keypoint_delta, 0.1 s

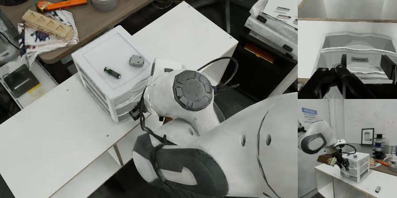R -10 678 339, -24 89 38, -76 7 -64, 60. Camera 786, 0 89 46, 100 0 0

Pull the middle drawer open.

R497502507506502501499502496
